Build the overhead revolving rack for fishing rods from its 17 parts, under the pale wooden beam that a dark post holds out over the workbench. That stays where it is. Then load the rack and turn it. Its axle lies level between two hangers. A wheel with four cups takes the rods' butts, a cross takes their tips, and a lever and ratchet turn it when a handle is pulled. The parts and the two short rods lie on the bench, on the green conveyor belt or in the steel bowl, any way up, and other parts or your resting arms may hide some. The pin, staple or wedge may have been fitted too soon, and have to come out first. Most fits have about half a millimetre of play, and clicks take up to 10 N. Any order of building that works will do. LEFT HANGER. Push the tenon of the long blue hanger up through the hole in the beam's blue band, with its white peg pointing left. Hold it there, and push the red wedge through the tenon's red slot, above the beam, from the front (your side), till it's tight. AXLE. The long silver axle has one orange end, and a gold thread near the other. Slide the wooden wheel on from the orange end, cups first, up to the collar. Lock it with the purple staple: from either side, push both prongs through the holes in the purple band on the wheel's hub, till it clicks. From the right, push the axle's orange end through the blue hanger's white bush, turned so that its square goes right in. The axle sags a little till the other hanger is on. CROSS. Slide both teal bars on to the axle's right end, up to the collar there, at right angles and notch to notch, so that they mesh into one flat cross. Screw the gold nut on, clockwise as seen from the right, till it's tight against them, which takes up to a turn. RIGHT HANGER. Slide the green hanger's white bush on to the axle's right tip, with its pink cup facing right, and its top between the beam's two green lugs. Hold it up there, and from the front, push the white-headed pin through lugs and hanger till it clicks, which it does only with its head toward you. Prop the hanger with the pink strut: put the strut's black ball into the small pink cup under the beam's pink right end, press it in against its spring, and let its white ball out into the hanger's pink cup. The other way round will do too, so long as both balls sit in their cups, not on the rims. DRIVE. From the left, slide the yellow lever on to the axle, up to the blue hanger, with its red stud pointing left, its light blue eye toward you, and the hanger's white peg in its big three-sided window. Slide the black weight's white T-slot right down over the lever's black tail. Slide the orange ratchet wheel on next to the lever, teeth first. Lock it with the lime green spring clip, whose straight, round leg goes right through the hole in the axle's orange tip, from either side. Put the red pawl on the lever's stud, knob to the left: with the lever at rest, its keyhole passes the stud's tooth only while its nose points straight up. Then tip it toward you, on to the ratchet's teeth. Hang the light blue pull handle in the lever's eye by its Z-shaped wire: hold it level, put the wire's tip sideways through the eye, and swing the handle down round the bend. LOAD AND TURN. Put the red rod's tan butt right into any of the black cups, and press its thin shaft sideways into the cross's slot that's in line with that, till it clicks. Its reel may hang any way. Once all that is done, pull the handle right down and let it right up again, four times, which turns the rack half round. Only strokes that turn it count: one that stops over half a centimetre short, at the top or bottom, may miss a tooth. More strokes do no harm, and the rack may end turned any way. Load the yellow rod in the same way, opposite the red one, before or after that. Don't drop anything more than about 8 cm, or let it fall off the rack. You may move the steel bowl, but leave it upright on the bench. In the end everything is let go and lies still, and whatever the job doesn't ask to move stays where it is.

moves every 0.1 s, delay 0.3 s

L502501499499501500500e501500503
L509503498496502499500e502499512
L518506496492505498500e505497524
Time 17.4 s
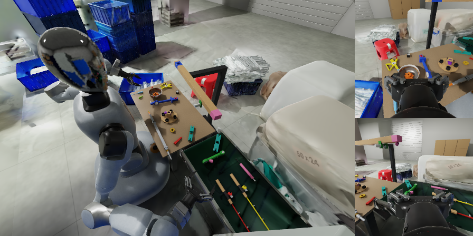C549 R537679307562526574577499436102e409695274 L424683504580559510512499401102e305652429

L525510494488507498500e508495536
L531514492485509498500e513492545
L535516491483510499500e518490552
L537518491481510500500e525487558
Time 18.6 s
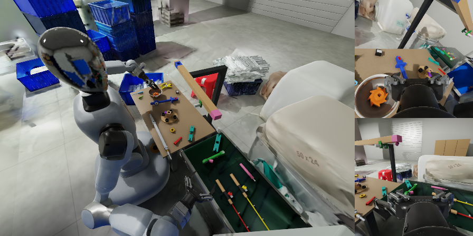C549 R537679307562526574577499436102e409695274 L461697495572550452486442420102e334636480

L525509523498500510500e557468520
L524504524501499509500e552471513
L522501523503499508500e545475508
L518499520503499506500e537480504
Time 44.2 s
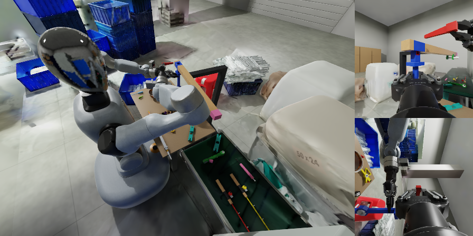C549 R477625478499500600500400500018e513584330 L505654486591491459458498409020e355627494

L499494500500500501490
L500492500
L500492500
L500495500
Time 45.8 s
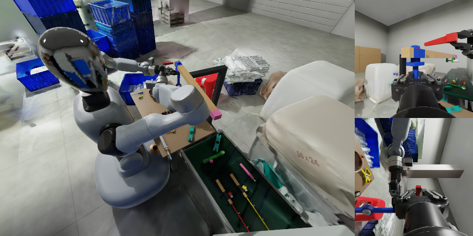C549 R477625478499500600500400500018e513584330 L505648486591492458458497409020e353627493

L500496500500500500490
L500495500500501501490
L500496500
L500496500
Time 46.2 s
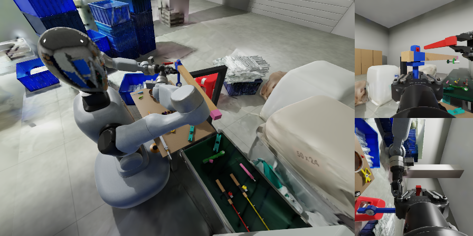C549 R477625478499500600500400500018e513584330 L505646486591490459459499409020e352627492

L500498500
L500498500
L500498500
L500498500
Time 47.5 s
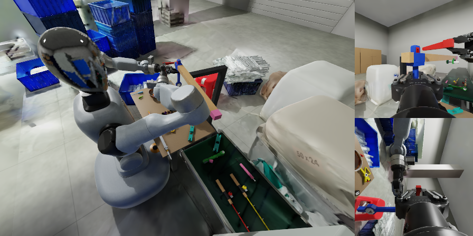C549 R478625479499500600499400500018e513584330 L505645486591491459458499409020e352627492

R506502501
R506502501
R503501501
hold
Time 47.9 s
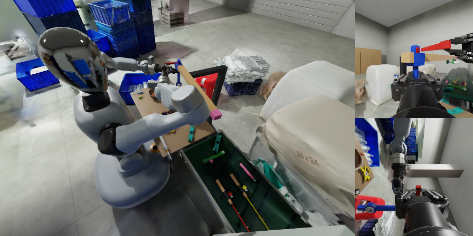C549 R480626479500500600499400500018e513584330 L505645486591491459458499409020e352627492

hold
hold
R501501500
R502501500
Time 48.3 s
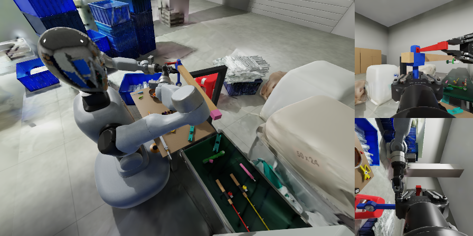C549 R481626479500500600499400500018e513584330 L505645486591491459458499409020e352627492

R503501500
R503501501
R504501501
R504501501
R504501501
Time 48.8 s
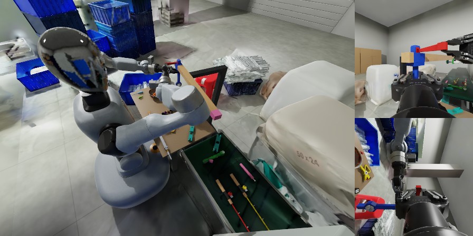C549 R482626480500500600499400500018e513584330 L505645486591491459458499409020e352627492

R504500501
R504500501
R504500501
R504500500
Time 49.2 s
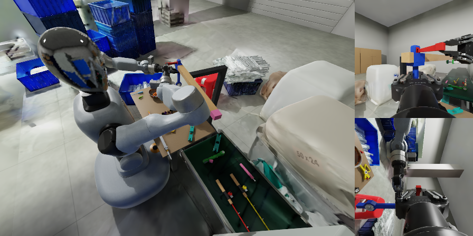C549 R483626480500500600499400500018e513585330 L505645486591491459458499409020e352627492

R504501500
R506501501
R508500502
R510500502
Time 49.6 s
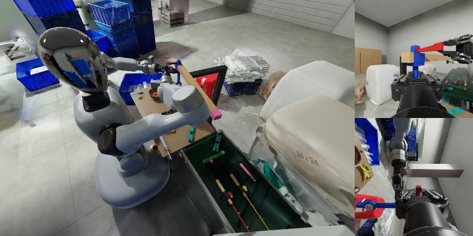C549 R484626481500500600499400500018e513585330 L505645486591491459458499409020e352627492

R512500502
R515501502499503500490
R517500502499504500490
R519500502500504500490
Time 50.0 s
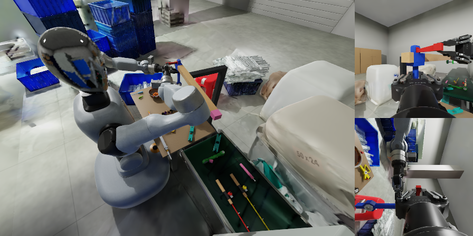C549 R483626481498500600499400500018e513585330 L505645486591491459458499409020e352627492

R521500502500504500490e503505497
R500500500500500500490
R500500500
R503500500
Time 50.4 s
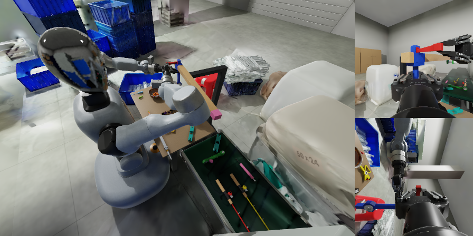C549 R483626481497501600499400501018e513585330 L505645486591491459458499409020e352627492

R503500500
R503500500
R501500499
R499500499
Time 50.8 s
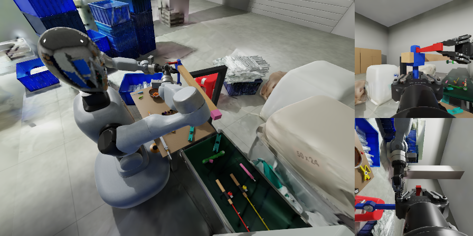C549 R483626482497501600499400501018e514586330 L505645486591491459458499409020e352627492

R498500498
R496500498
R497499499
R497499499
R498499500
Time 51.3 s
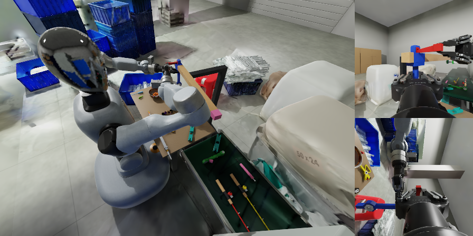C549 R483627481498501600499400501018e514586330 L505645486591491459458499409020e352627492

R498499500
R498499500
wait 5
R500499499
R501499497
R501499497500502500490
R502499497
R500499498
hold
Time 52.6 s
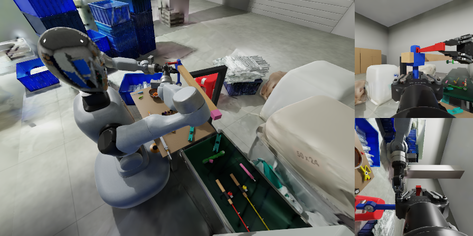C549 R483626481499501600499400501018e514586330 L505645486591491459458499409020e352627492

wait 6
R501500500
R502500500
R503500501
R504501501
R504501502
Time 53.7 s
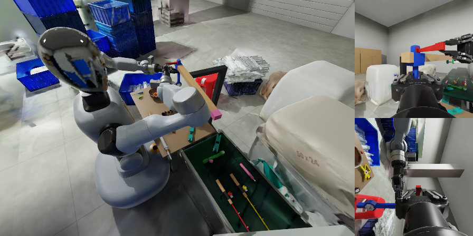C549 R483626480500501600499400501018e514585329 L505645486591491459458499409020e352627492

R504501502
R505501502
R507502502
R507502502
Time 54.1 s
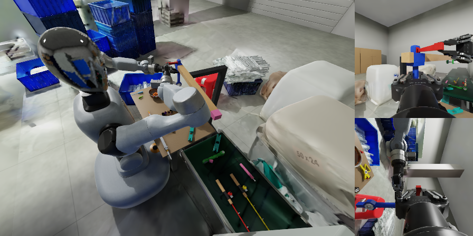C549 R484626480500500600499400500018e514585329 L505645486591491459458499409020e352627492

R508502502
R509501503
R510501503
R510501502
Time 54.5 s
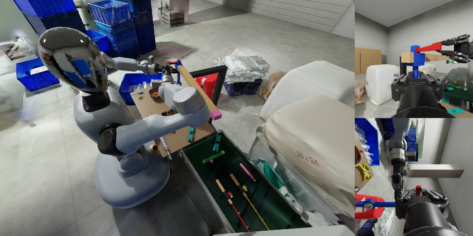C549 R485626481499500600499400500018e514586329 L505645486591491459458499409020e352627492

R509501502
R509501503
R510501503
R510501503
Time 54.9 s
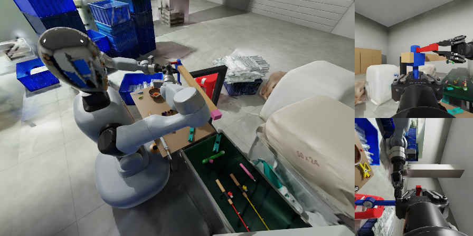C549 R487626482499501600499400501018e514586329 L505645486591491459458499409020e352627492

R509501503500500501490
R509500503
R508500503
R508500502
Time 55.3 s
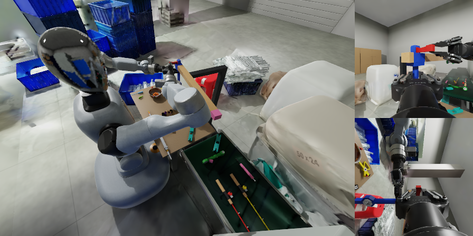C549 R490626483499501600499400501018e514586329 L505645486591491459458499409020e352627492

R508501501
R509501500500502500490
R508501500
R508500501
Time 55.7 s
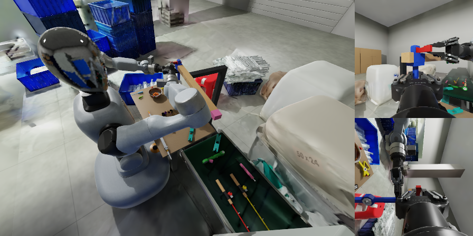C549 R491626483498501600500400501018e515587329 L505645486591491459458499409020e352627492

R508500501
R508500501e503505498
R507500501e503505498
R506500500
R505500500
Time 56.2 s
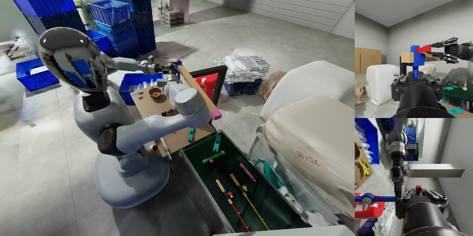C549 R492626483499501600500400501018e515587329 L505645486591491459458499409020e352627492

R505500500
R505500500
R504500500
R504500500
R503500500
R503500500
R503500500
R502500500
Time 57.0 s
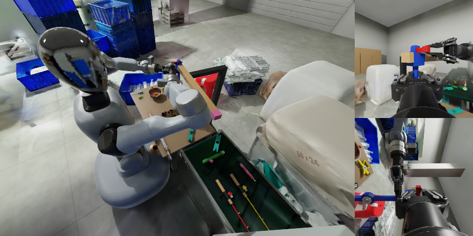C549 R493626484499501600500400501018e515588329 L505645486591491459458499409020e352627492

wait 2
R502500500 L500500500500500500517
R502500499 L500500500500500500517
R504500499 L496503502500500501514
R506500500 L492515504499500503500
R507500500 L489513505
R509500500 L489513505
R510500500 L488513507500499503490
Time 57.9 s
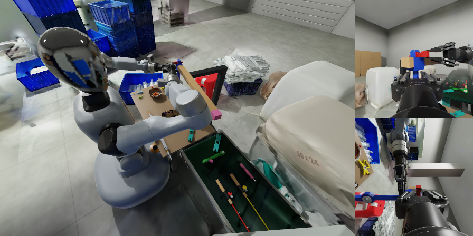C549 R493626483499501600500400501018e515588328 L504641486590489458458500409035e351627492

R510500500 L487513507500499503490
R511500500 L486512506500500502493
R512500500 L486511506
R512500500 L490511506
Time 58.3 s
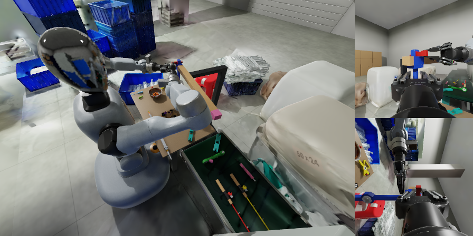C549 R493626483498501600500400501018e515588328 L500642489591489459459500409030e348629490

R513500501501503500490 L490511507
R513500501501503500490 L488511506
R514500500500503500490 L486512508
R515500500500503499490 L486512508
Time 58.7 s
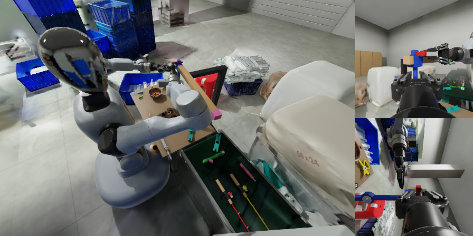C549 R493626483497501600500400501018e516588328 L495643490590489458458500409026e344630488

R515500501500503499490 L490511506
R516500501500503500490 L495510504
R516500500500503500490 L498510501
R513500500500503500490 L499510501
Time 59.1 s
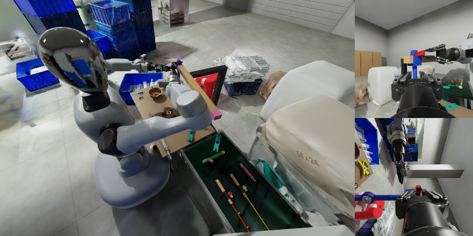C549 R493627483497500600500400500018e516589328 L490644493590489458458501409026e341631487

R511500500500503500490 L499510501
R509500500500503500490 L499510501
R507500500500503500490 L499510501
R505500500500503500490 L500508501
R502500500 L500505500
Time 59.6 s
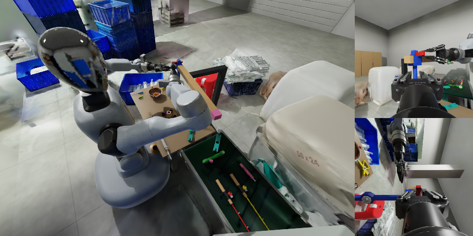C549 R494627483497500600500400500018e516589328 L489644493590489459458501409026e340632486

R503500500500502500516 L500503500
R503500500500501500516
R502500500500501500514
R494500501500499500505
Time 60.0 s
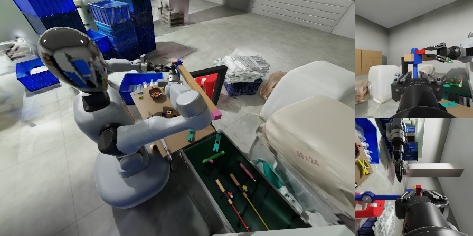C549 R494627483499500600500400500018e516589328 L489646493591490459458500409026e340632486

R492500501
R491500501
R493500500
R493501496
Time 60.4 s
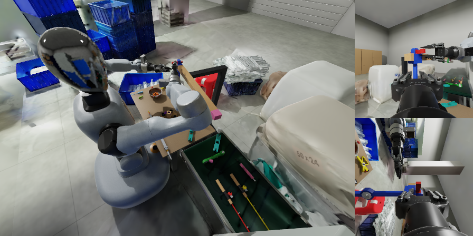C549 R497626483502500600500400500033e516589328 L489646493591490459458500409026e340632486

R494500491
R496500488
R498500488
R498501493
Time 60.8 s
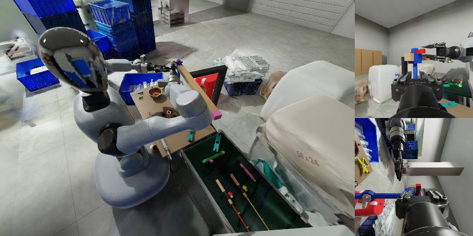C549 R494626482501500600500400500033e516588327 L489646493591490459458499409026e340632486

R500500493500500499506
R501500491500500499506
R501500490500500500505
R500501491
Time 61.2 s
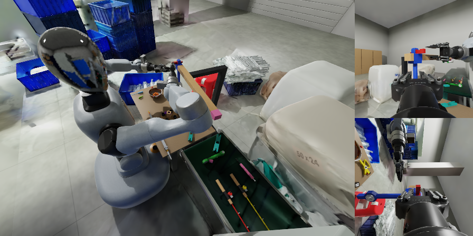C549 R493626479501500600500400500034e515588324 L489646493591490459458499409026e340632486

R500500491
R501500492
R501500493
R500501494
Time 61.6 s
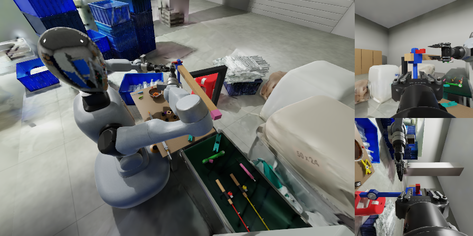C549 R493626476501500600500400500039e515588321 L489646493591490459458499409026e340632486

R500500494
R500500494
R501500494
R500501494
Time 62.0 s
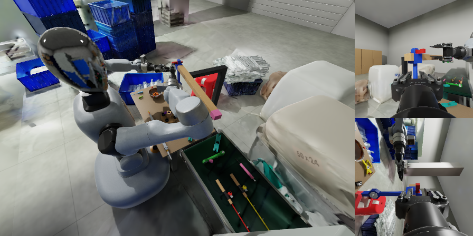C549 R493626473501500600500400500039e515588319 L489646493591490459458499409026e340632486

R501500494
R500500494
R500500494
R500501494
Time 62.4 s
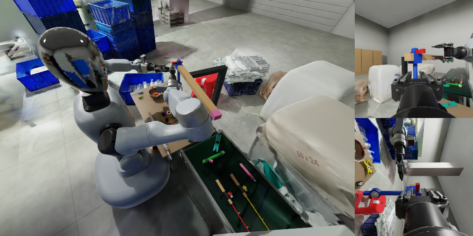C549 R493626471501500600500400500039e515588317 L489646493591490459458499409026e340632486

R501500495
R501500496
R500500498
hold
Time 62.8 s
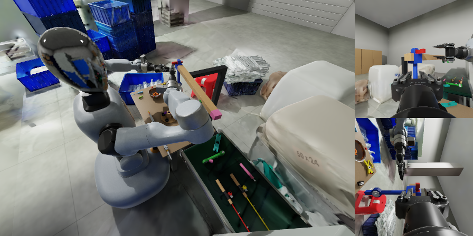C549 R493626469501500600500400500039e515588315 L489646493591490459458499409026e340632486

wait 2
L503514491504504502500e508496505
L506547471512515507500e529488517
L503573459519525512500e546482524
L498565470516521511500e541484519
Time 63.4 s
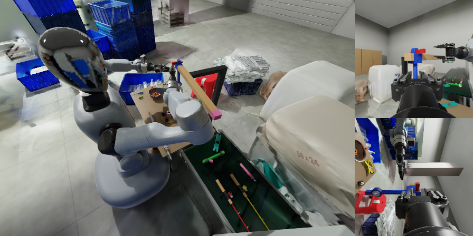C549 R493626469501500600500400500039e515588314 L489647493590492458458500409026e342631487

L497530492507508505500e519491508
L499506501
hold
L501497500
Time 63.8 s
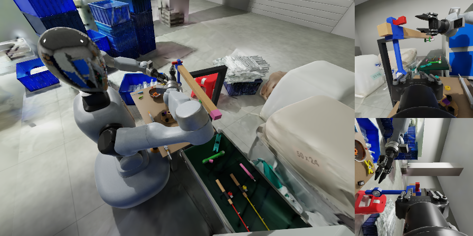C549 R493626468501500600500400500039e515588314 L489670480575513436434510425026e355626494

L501497500
L501498500
hold
hold
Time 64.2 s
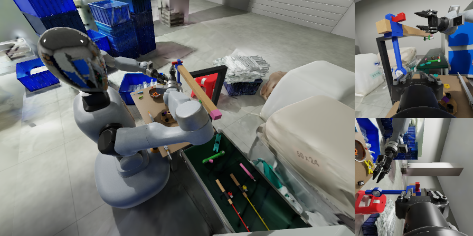C549 R493626468501500600500400500039e515588314 L489671480575514435434510426026e356625494

hold
L501513495502503503500e508498503
L502547482507509510500e528494510
L500585467511516517500e551493515
L493603459512520521500e564498515
L485597461511520519500e562505510
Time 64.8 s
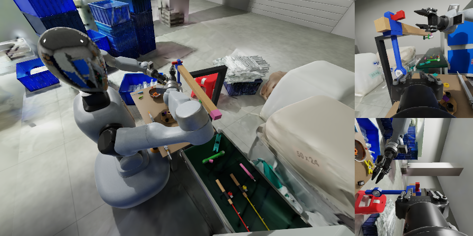C549 R493626468501500600500400500039e515588314 L490675478572518433431510428026e359625495

L486564474507514512500e542507505
L492529490503506506500e518504502
L497508500
L499502501
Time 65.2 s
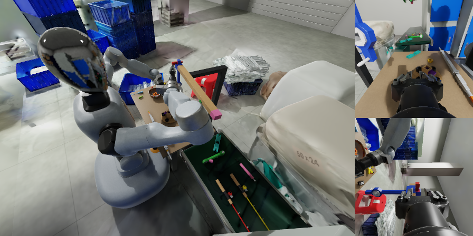C549 R493626468501500600500400500039e515588314 L487710463546544423414502450026e380624500

hold
hold
hold
L500506498500500500516
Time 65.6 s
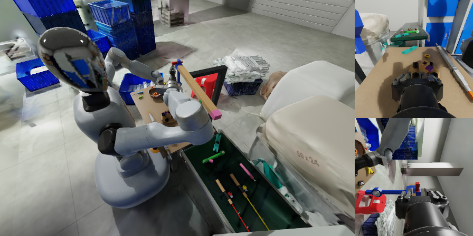C549 R493626468501500600500400500039e515588314 L486715461542547422412500452026e384625500

L501511495500500500516
L501511494500500500511
L502512494
L502513493
L501512494
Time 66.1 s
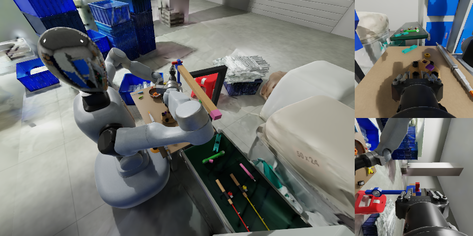C549 R493626468501500600500400500039e515588314 L487717460542547422412500452040e385626500

L500509496
L501508497
L501508496
L501509496
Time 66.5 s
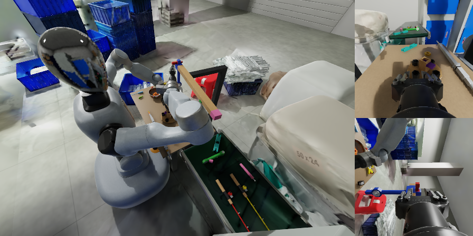C549 R493626468501500600500400500039e515588314 L487721458542547422412500452041e388627500

L500506498
L500503499
L500501500500501500460
L500500500500501500460
